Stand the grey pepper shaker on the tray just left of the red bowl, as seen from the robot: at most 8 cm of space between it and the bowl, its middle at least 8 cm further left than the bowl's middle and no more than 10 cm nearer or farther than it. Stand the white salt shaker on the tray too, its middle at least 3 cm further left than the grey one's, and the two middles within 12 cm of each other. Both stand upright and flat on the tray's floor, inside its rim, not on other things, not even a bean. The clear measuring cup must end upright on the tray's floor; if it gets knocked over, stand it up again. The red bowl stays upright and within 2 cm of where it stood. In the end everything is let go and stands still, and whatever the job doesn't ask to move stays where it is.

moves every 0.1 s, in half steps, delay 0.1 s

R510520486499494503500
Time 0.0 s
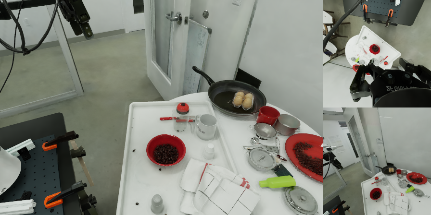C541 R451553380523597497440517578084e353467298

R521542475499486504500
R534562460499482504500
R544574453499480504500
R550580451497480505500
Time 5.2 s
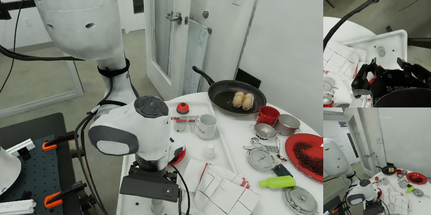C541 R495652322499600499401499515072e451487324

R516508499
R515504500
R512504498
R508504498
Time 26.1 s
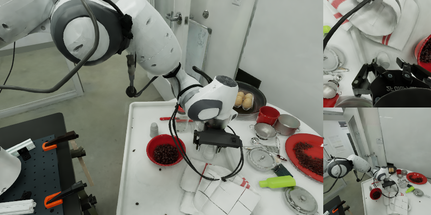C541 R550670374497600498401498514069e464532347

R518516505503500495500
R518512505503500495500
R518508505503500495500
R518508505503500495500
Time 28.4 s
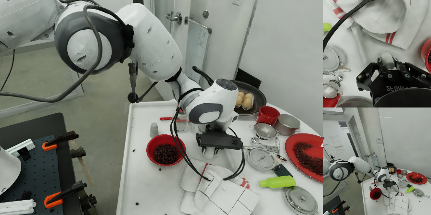C541 R553673375500600500401500514037e464536346

hold
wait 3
R497482499
R497464499
R497434499
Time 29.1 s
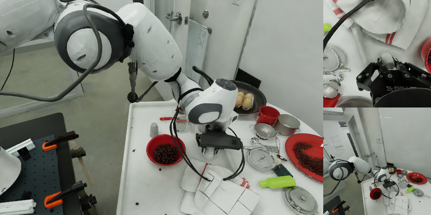C541 R552672375500600500401500514037e464535346

R498410501
R492394502
R482390503
R463406507
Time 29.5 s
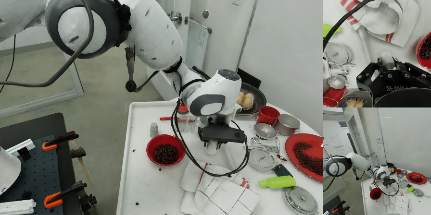C541 R554662375502600500401502515037e463527346

R445426511497498505490
R443448511498498507490
R449464510
R466478504
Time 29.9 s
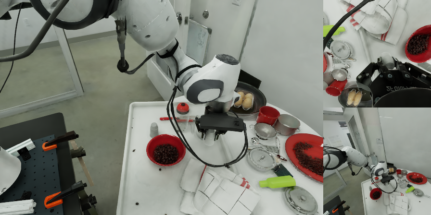C541 R549652377501600501401500513037e461515346

R481486500
R493490498
R500492500
R503494501
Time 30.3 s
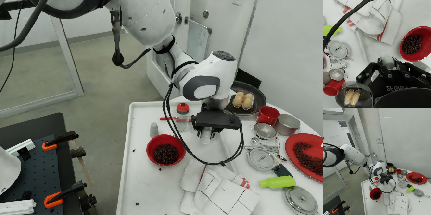C541 R545650377499600500401499513037e459512347

R503496501
hold
hold
hold
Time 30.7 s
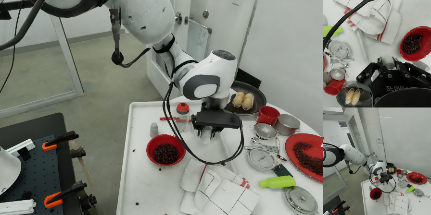C541 R546649377499600500401499514037e459511347

hold
R474496512
R446492523
R422490533
R407490537
R402490537
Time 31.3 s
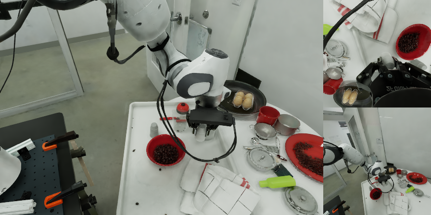C541 R539649381499600500401499514037e457508348

R401490533
R405490532
R408490533
R411492538
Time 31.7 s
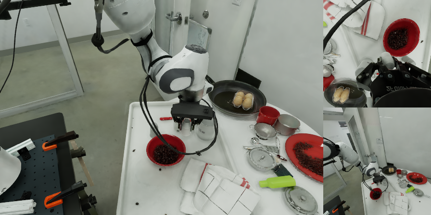C541 R525649388499600500401499514037e452502352

R412492542
R416492547
R419492548
R424492553
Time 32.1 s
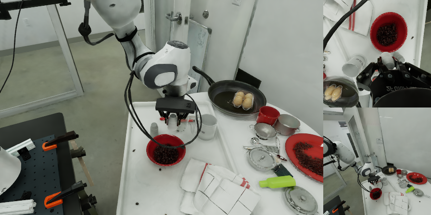C541 R512649395499600500401499513037e447498356

R427494554
R432494559
R435496560
R438498563
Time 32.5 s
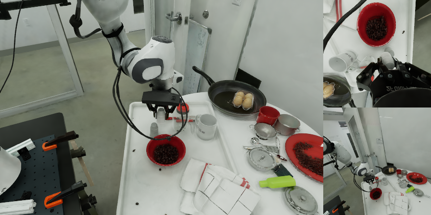C541 R500648404499600500401499513037e442496361

R438500563
R440510563
R442522562
R455546552
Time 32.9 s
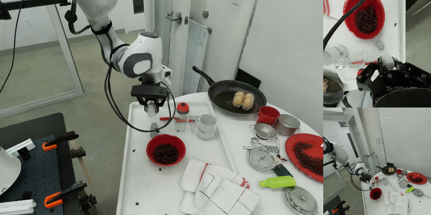C541 R489649414499600500401499513037e437495366

R467568542
R487590525
R503598516
R516592512
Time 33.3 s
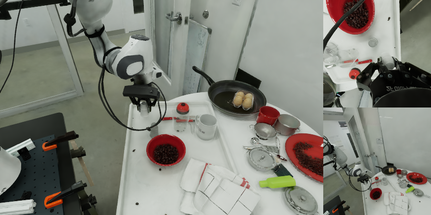C541 R482655419499600500401499513037e435499370

R521582512
R521570514
R521558514
R521550514
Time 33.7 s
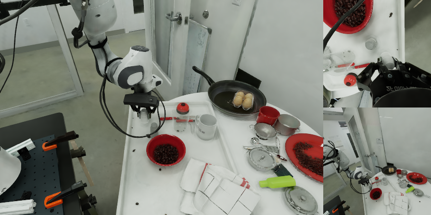C541 R481664419499600499401499513037e437506373

R519544513
R519542513
R518540511
R518536511
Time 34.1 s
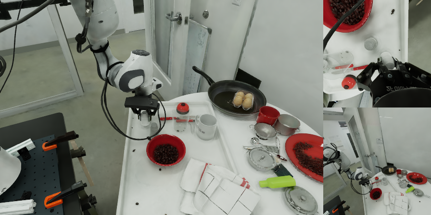C541 R482668420499600499401499513037e438510374

R516534510
R516532510
R516528510
R516526510
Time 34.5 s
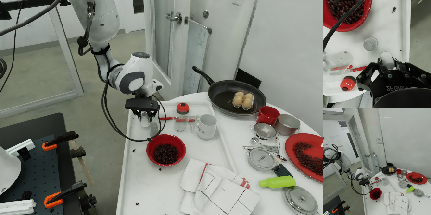C541 R482670420499600499401499513037e439511375

R516522510
R516520510
R515520508
R515520508
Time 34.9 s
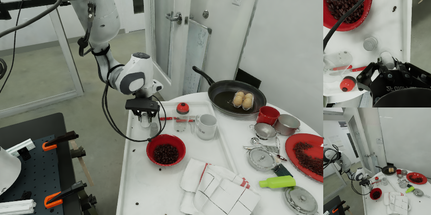C541 R482671420499600499401499513037e439512375

R513518507
R508514506
R504508505
R501502504
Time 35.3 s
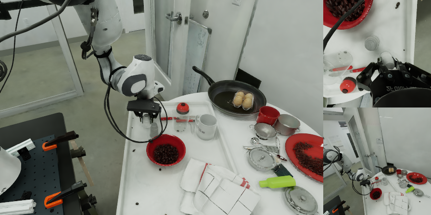C541 R484673421500600500401500514037e440515375

hold
hold
hold
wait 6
R497502499500500500532
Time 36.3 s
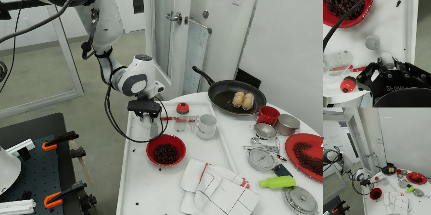C541 R484673421500600500401500514037e440515375

R497502499500500500532
R497502499500500500532
R500498500499500498524
R506492500499500498516
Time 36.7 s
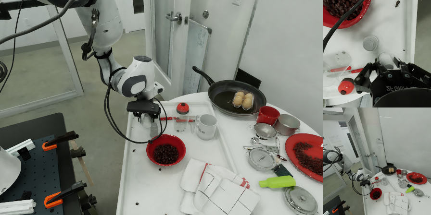C541 R483674421499600500401499514056e440515375

R507490502499500498508
R506490500
R504492499
R501492497
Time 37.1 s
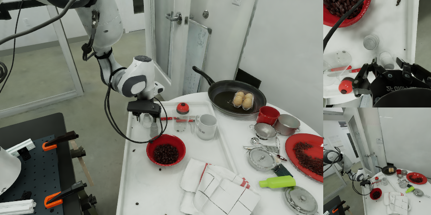C541 R484674421499600500401499514068e440516375

R501494496
R499494496
R499494496
R497494497
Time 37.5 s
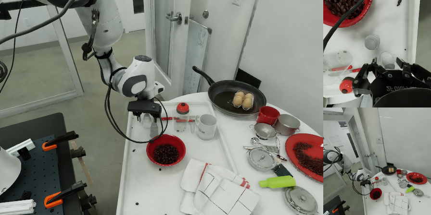C541 R484674421500600500401500514068e440516375

R497472497
R494450495
R494406494
R491368492
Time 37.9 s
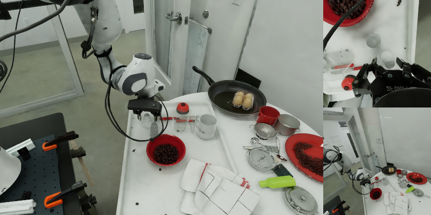C541 R485671422501600501401501514068e439513375

R488356487
R485356484
R481384481
R481412479
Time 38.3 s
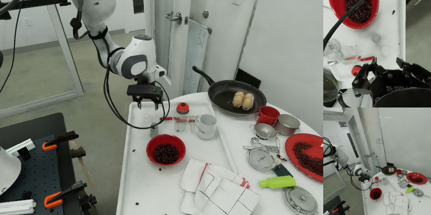C541 R486652423501600501401501514068e435499370

R481450481
R484478482
R487496485
R490504488
